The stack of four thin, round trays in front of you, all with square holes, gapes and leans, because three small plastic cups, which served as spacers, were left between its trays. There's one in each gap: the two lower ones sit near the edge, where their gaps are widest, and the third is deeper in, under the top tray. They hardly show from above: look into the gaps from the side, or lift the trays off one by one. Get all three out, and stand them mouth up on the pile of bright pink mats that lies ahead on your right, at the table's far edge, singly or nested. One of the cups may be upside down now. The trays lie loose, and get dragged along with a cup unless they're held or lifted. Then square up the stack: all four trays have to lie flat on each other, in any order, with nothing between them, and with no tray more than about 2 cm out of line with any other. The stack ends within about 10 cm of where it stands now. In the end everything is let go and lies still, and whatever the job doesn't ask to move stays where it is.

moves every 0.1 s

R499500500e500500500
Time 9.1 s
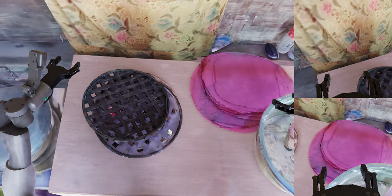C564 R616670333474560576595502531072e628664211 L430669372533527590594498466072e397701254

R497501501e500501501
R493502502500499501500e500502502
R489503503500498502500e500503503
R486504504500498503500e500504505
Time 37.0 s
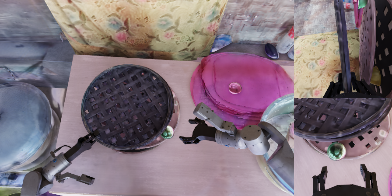C564 R534704316437570534552505585071e627647231 L453706315574496567505600501017e403705191

R469527506 L464503510501492503490
R477522503 L474501507501494502490
R489512501 L487500504501497501490
R496506499 L494500501
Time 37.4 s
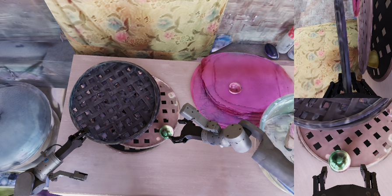C564 R527710318437570533551506586071e625646241 L445707318570497572502600502017e402704190

hold
hold
hold
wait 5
R494507500499500500500
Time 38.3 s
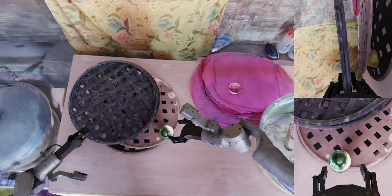C564 R526711318437570532551507586071e624646242 L445707318570496572502600503017e402704190

R488514500498500500500
R484522499497500500500
R483525500496500500500
R487522500
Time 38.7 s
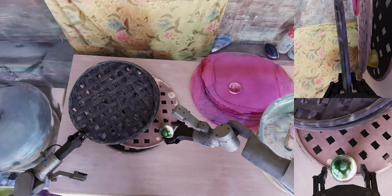C564 R521718318436571530551510585071e622646248 L445707318570496572502600503017e402704190

R491517502
R496509501500500500494
R499504500500500500494
R500501500500500500488
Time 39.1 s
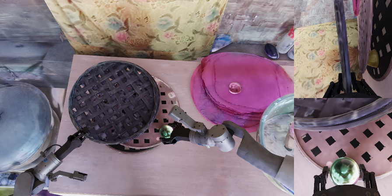C564 R518722319436571529551511585065e620647252 L445707318570496572502600503017e402704190

R500501500500500499488
R500500501500500499488
R500500500500500500488
R500499501501500500494
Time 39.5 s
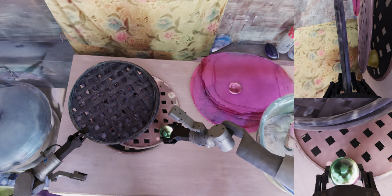C564 R518722319436572529551511585059e620647252 L445707318570496572502600503017e402704190

R500499500500500500494
R501500500500500500494
R501500500500500500504
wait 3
R503488503
R507475505500501500500
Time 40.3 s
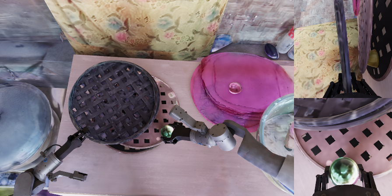C564 R520720319437572529552511585059e621647251 L445707318570496572502600503017e402704190

R524474520501509499500
R540481531501516499500
R551490538500520499500
R555495541499522498500
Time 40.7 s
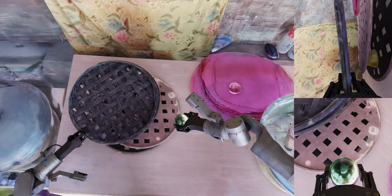C564 R536714331446573542569510571059e624646244 L445707318570496572502600503017e402704190

R556498541499522498500 Le495496500
R555498541500522498500 Le495495500
R556499541500522498500
R556499540500522498500
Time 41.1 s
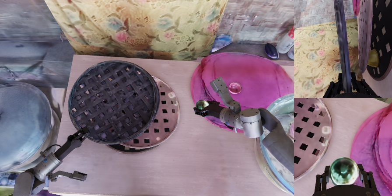C564 R557713345462575555587508550059e624646242 L444707318570497572502600503017e401703190

R556499540499522498500
R554500539499521498500
R554499540500521498500e494505514
R555500540499522498500e492505517
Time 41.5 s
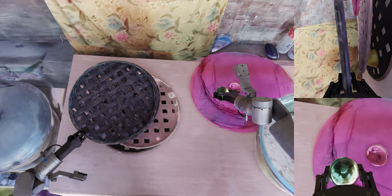C564 R581713361484576563598504520059e623647246 L444707318570497572502600503017e401703190

R554501539499522499500
R554501539499521498500
R552502538499521498500 L513500504497505503490
R550503537500520499500 L526501509495509506490
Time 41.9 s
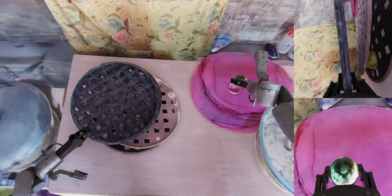C564 R606713377508577564599502486059e617647257 L447708319572501569500600499017e398702193

R542509532500516499500 L537501511494513510490
R536514526499513499500 L540501512494514510490
R521521516499507499500 L532504508495510509490
R512524509500503500500 L523508505497506506490
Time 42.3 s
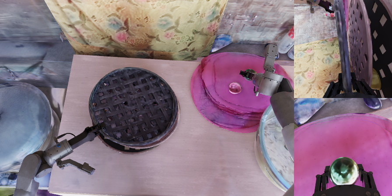C564 R619718386518576562596501471059e610650266 L461710322581515557487599492017e389699205

R507526504 L514511501498503504490
R506524503 L509511499498501503490
R502515501 L503507500
R501506499 L502502500
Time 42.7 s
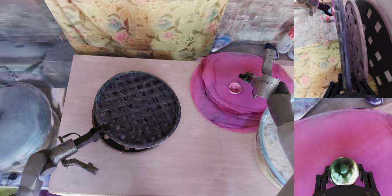C564 R621725387518577562596501471059e609653268 L464713322581519555484598490017e388699208

hold
hold
hold
hold
R499501500500500500514 L501501501495500508516
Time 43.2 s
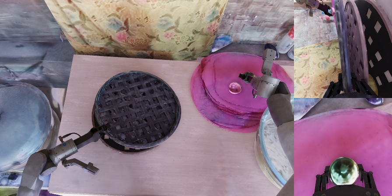C564 R621725387518577562596501471059e609653268 L464713322581519555484598490017e388699208

R499501500500500500514 L502501502489500516516
R499489496499500500510 L504499502484501525512
R498477492 L505498502481501529500
R488459485501498501500 L497495495490502519500
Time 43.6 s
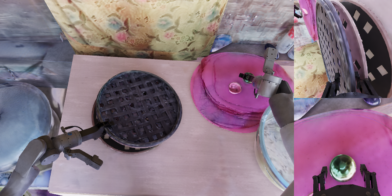C564 R620720384519577561596499471071e611651265 L465713323569556546454583468032e377683221

R478450478501495501500 L485495489499501507500
R460458472501488501500 L478502484501499499500
R448470469502482501500 L476503483503499497500
R443480466501480501500 L480509489509497489514
